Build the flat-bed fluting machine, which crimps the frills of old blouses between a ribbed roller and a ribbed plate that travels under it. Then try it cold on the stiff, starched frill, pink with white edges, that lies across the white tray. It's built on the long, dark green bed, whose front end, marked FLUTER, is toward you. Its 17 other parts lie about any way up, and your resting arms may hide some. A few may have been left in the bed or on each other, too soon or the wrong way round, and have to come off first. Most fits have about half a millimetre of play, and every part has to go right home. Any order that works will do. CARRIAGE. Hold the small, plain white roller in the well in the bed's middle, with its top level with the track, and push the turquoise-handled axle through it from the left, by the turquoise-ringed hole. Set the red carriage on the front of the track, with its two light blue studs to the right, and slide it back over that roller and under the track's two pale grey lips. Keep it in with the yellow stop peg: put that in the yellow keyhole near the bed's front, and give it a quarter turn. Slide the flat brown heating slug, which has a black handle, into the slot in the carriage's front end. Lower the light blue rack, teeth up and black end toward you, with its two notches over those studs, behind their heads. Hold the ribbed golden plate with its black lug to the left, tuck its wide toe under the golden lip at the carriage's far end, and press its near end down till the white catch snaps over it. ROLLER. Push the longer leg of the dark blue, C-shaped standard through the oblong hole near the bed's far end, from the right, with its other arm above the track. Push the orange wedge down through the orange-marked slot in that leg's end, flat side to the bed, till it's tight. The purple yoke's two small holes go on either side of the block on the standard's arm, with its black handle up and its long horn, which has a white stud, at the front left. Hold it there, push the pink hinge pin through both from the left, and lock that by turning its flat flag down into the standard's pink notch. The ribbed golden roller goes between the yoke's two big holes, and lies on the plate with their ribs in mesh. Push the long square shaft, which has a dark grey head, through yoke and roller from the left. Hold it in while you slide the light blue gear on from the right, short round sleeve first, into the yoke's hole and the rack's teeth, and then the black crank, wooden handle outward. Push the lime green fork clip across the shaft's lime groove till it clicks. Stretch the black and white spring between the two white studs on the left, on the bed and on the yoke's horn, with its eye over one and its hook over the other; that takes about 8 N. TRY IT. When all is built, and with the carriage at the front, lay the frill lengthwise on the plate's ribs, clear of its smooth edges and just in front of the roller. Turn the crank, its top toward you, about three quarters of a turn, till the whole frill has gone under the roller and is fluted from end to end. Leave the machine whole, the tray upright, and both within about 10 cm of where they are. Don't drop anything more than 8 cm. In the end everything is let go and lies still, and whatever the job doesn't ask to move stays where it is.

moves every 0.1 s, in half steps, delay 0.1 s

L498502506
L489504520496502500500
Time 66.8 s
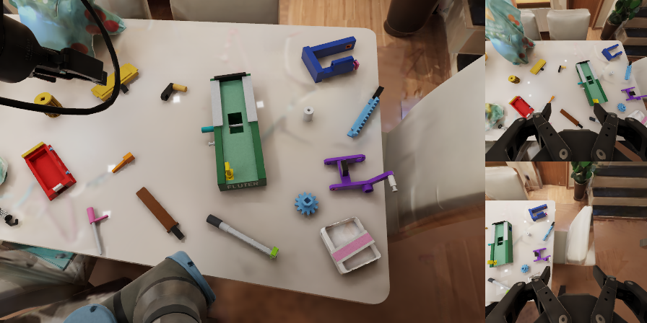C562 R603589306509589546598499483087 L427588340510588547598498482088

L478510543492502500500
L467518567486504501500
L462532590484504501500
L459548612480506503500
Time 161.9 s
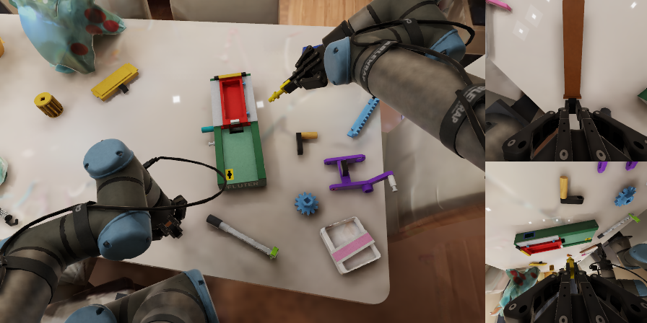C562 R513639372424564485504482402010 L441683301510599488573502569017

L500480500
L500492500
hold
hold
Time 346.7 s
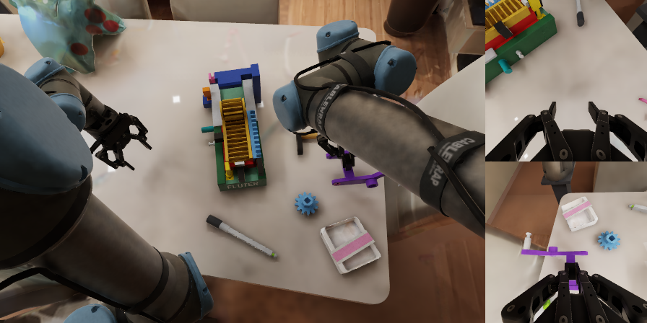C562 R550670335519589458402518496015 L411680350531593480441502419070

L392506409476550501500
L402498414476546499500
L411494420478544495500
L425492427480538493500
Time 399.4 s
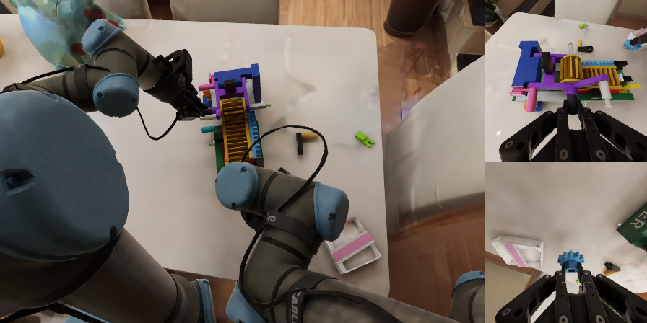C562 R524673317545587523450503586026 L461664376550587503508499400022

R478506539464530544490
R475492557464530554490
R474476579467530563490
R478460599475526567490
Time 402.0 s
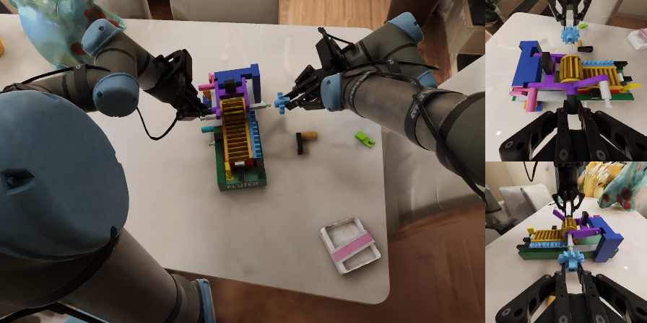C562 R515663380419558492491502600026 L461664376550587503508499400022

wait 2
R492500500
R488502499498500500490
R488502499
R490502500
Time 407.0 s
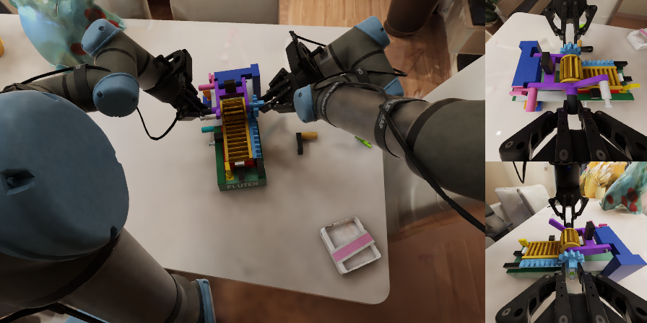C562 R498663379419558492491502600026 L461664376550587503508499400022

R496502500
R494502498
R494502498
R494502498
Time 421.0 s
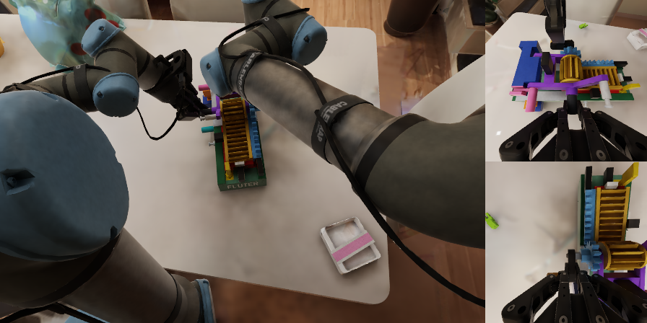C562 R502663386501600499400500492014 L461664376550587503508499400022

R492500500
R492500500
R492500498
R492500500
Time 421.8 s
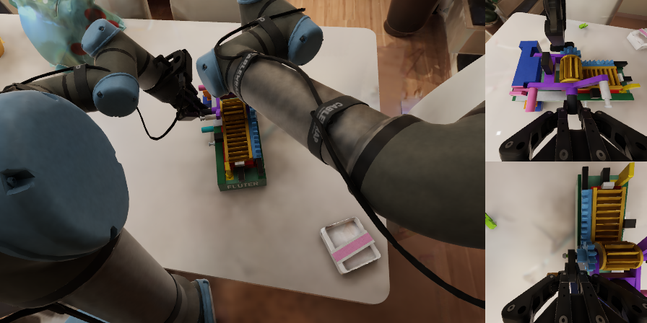C562 R499663386501600498400500492014 L461664376550587503508499400022

R492500500
R496500500
hold
hold
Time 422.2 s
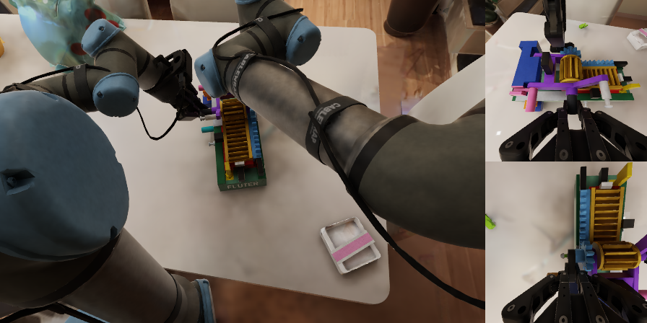C562 R499663386501600498400500492014 L461664376550587503508499400022

hold
R498500500498500500514
R498500500498500500509
R498500500498500500509
hold
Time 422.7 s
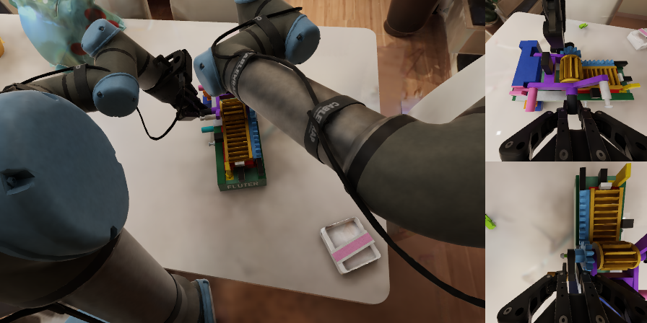C562 R498663386501600498400501492023 L461664376550587503508499400022

R498488500
R500476500
R500468500
R500462502
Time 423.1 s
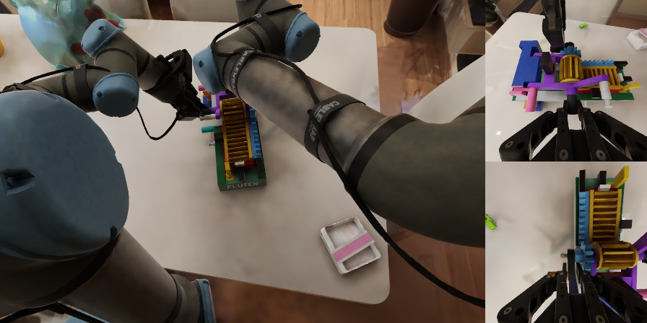C562 R498663385501600497400501492023 L461664376550587503508499400022

R498460502
R500460502
R502474500
R502486500
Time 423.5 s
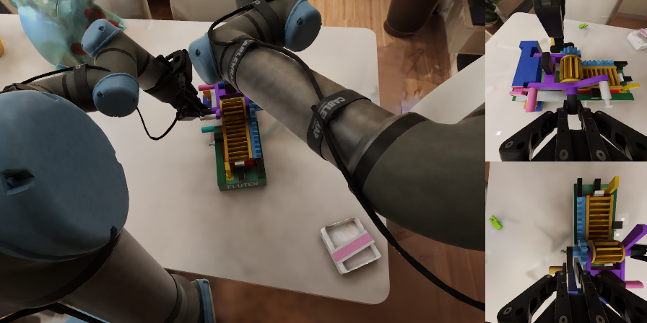C562 R498656386501600497400501492023 L461664376550587503508499400022

R502496500
R502496500
R502496500
R502496500
R502496500
hold
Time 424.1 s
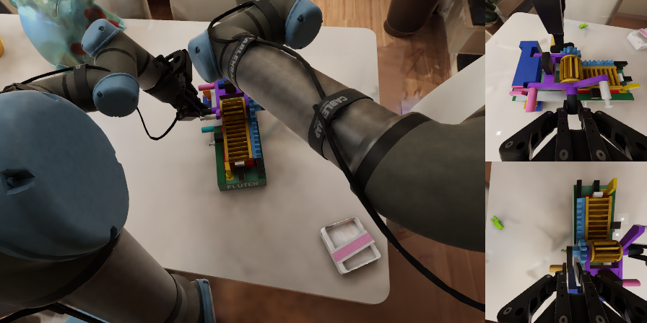C562 R498655386501600497400500492023 L461664376550587503508499400022

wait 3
R506500500500504500500
R518502497498518496500
R534502494496536492500
R548502490495552488500
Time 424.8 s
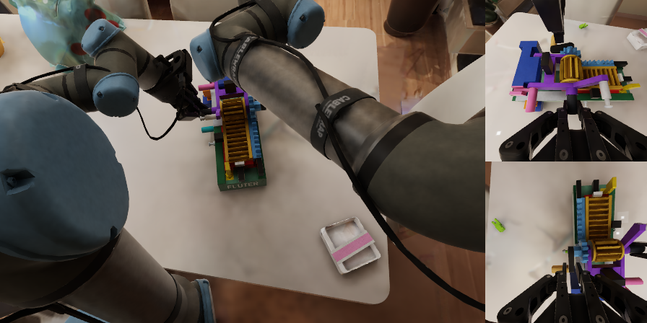C562 R500655385502600497400502498023 L461664376550587503508499400022

R556500491495562488500
R559498489495564486500
R557498489497560486500
R546496490499550486500
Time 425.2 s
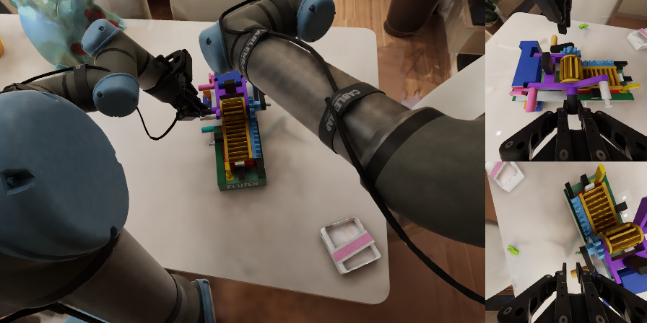C562 R509655383507599492405509530023 L461664376550587503508499400022

R530498493498534492500
R514500497498516496500
hold
hold
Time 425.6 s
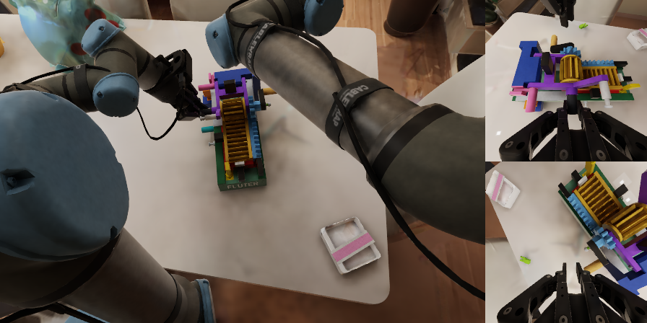C562 R515655382511599489415515551023 L461664376550587503508499400022

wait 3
R506506500500506498500
R512510499500514496500
R522514497500524492500
R530520495498530490500
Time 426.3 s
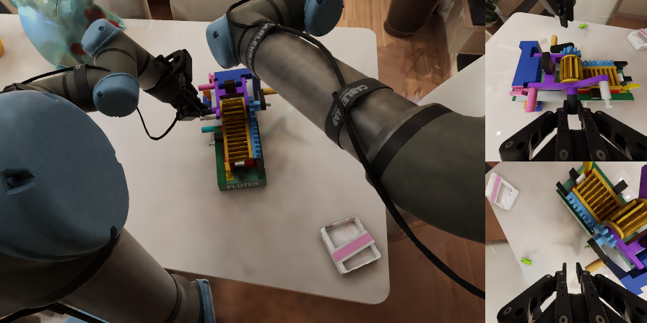C562 R516655382511599488417516554023 L461664376550587503508499400022

R538522494499536488500
R542526494499542486500
R546528492501548484500
R550532490501552482500
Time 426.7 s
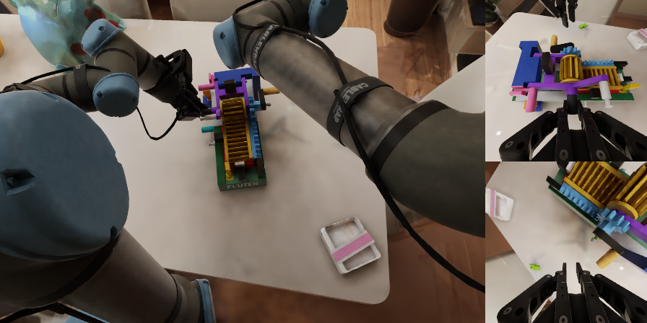C562 R522659381515598485432521570023 L461664376550587503508499400022

R555532488501554480500
R559532487501558478500
R561534487503560476500
R563532485505560476500
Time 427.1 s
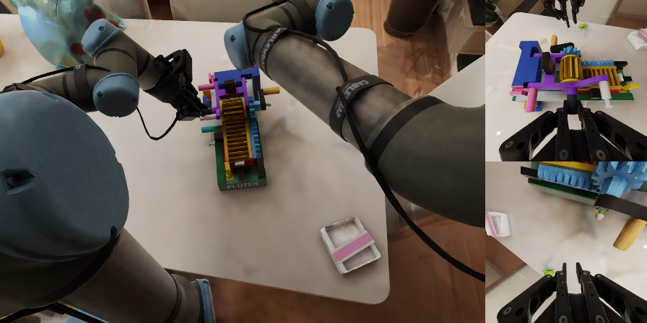C562 R532665379522595479467528590023 L461664376550587503508499400022

R563534483505560474500
R565532481505560472500
R563530481505560470500
R561528481505558470500
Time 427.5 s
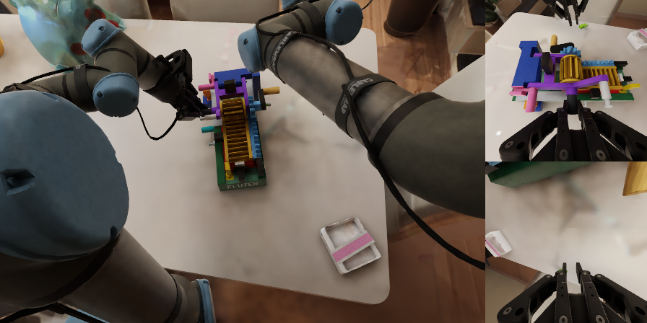C562 R544670376528592473507527596023 L461664376550587503508499400022

R559526479507556470500
R557526481507552472500
R553522480507548472500
R549522482507544474500
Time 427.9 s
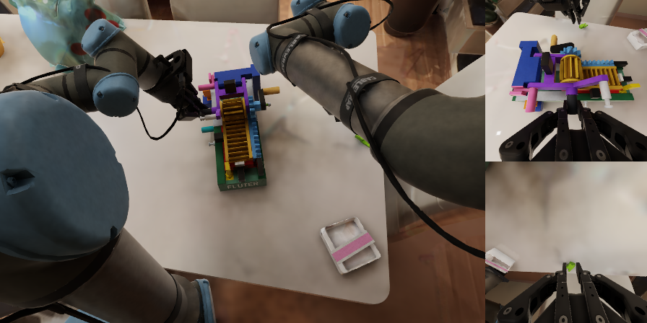C562 R553674373533588467540519590023 L461664376550587503508499400022

R543518482507540474500
R539516482507534478500
R533512483505528480500
R529510487505524484500
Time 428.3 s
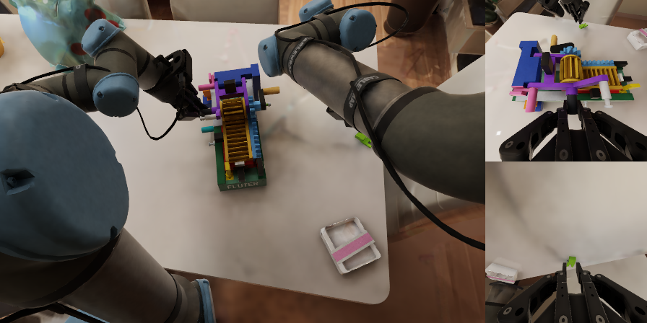C562 R561678370538584461565506576023 L461664376550587503508499400022

R520508491503518488500
R512506495502510494500
R506504498
R502502500
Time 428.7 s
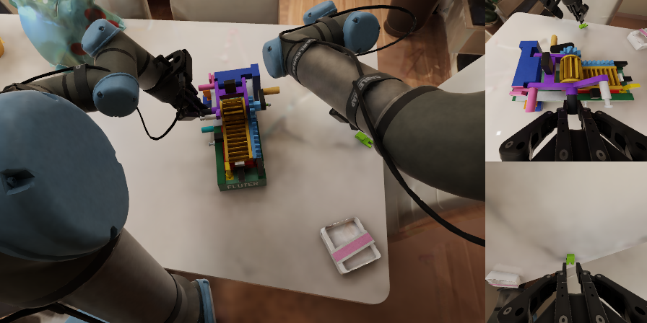C562 R565679368539582459572500569023 L461664376550587503508499400022

hold
hold
hold
R500498500500500500517
R500498500500500500517
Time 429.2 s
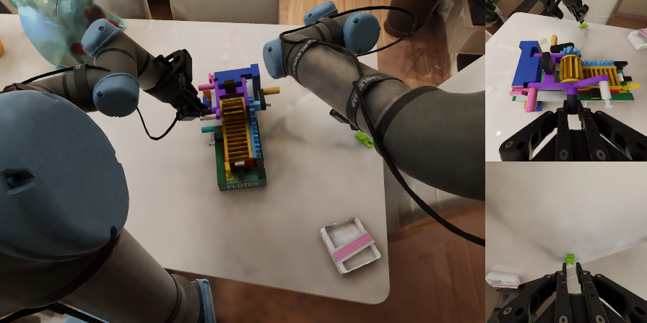C562 R565679368540582459572500569024 L461664376550587503508499400022

R500498500500500500515
hold
R504508494
R510518490500502500500
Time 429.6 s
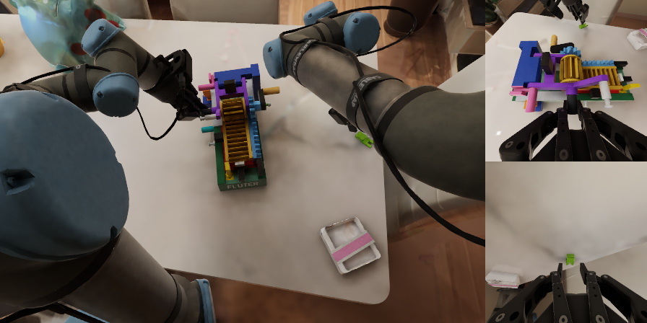C562 R565679368540582459572500569040 L461664376550587503508499400022

R513522487
R513522489
R511522486
R510516490
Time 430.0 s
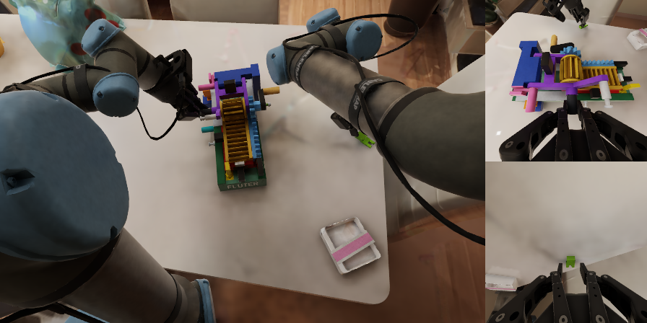C562 R567683366539582458573500568040 L461664376550587503508499400022

R510516490
R508516492
R508518490
R506510494
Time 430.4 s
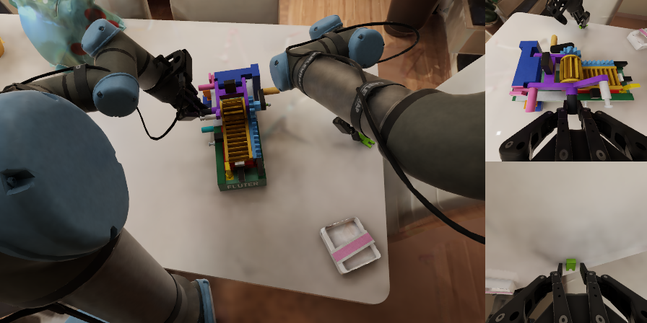C562 R568686365539582458573500568040 L461664376550587503508499400022

R504504496
R502498498500500500460
R500498498500500500460
R500500500500500500462
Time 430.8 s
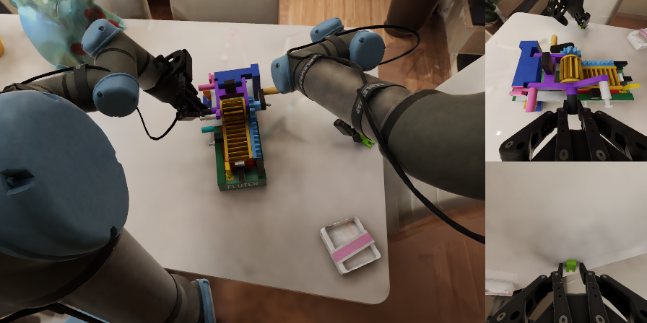C562 R569687364539582458573500568030 L461664376550587503508499400022

R500500500500500500479
R500500500500500500481
R500500500500500500481
R500500500500500500481
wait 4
R500488500
R500476500
R500466500
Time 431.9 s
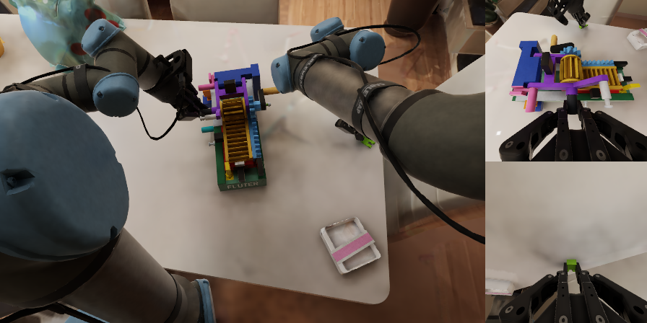C562 R569687364539582458573500568019 L461664376550587503508499400022

R500464502
R500466502
R500466502
R500478500
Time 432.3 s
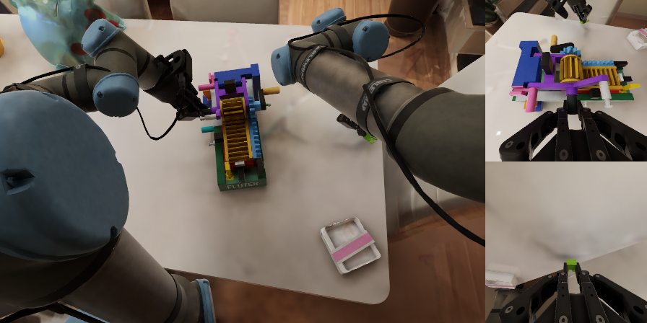C562 R569680364539582458573500568019 L461664376550587503508499400022

R500488500
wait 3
R492500502500500504490
R470498505503498520490
R438494509506494542490
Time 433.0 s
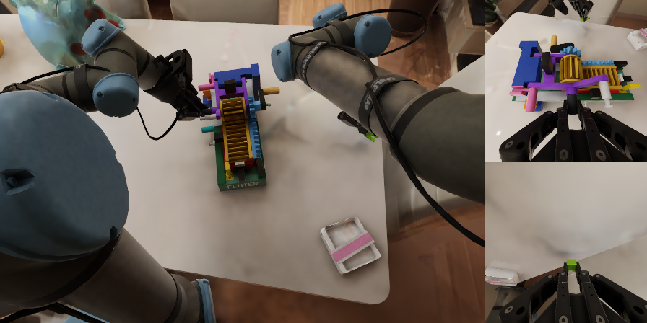C562 R568678364538583458573501568019 L461664376550587503508499400022

R407482518511488563490
R383464527519480577490
R368440536526472587490
R362414542534464592490
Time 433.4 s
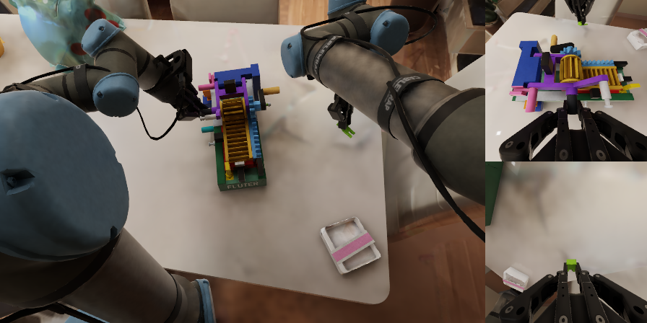C562 R551674368506594468562522575019 L461664376550587503508499400022

R368392542542458588490
R382378535546458580490
R403378524545462566490
R427394517538468552490
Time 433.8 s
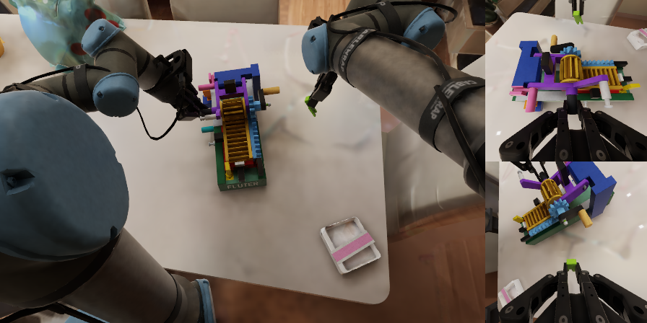C562 R529655375461591488527524593019 L461664376550587503508499400022

R456430508525480531490
R482468503511490515490
R496492500
hold
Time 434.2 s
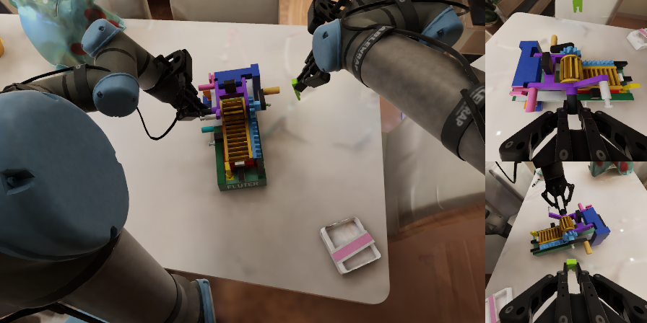C562 R521643376445583495512514598019 L461664376550587503508499400022

hold
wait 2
R488504503502498506490
R460516510507490522490
R429530517514480543490
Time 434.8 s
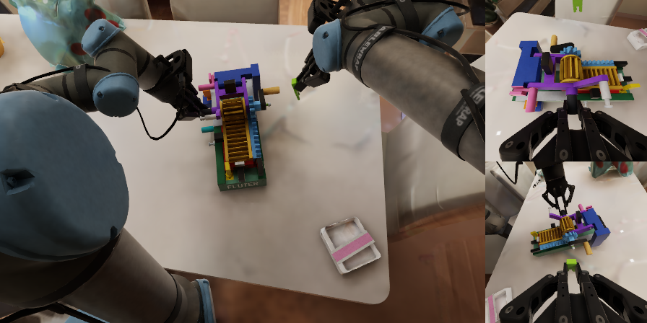C562 R520643377443582495510513599019 L461664376550587503508499400022

R415538516520474553490
R425532511522474553490
R452520502516482537490
R480512499507492518490
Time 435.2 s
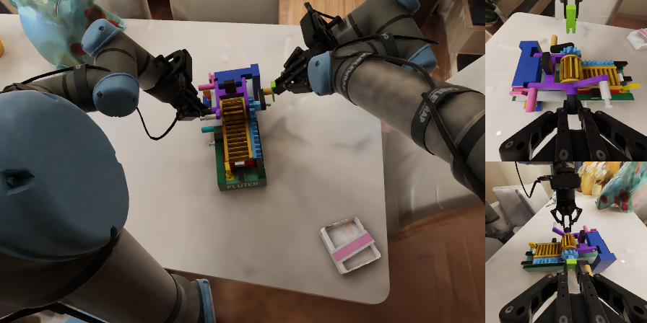C562 R506648379422562494493502600019 L461664376550587503508499400022

R494506498
R500506500
R500506500
R500506500
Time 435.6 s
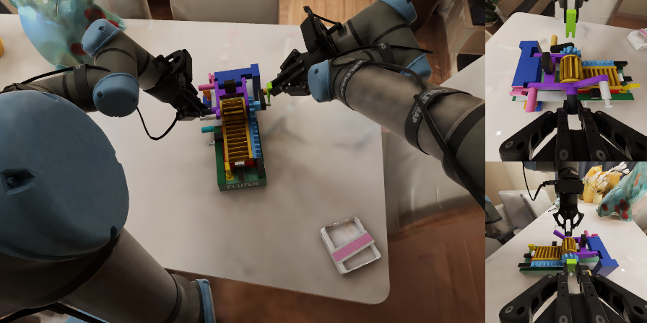C562 R505648379419558493491499600019 L461664376550587503508499400022

R500506500
hold
hold
hold
